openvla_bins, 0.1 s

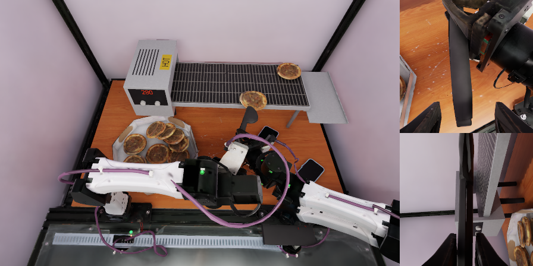R 137 1 713, -40 -76 51, -3 56 83, 14. L 92 102 615, 34 -17 93, 89 36 -26, 45. Camera 851, -2 -52 -85

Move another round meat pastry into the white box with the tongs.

128 128 128 128 128 128 0 129 127 130 128 129 129 127
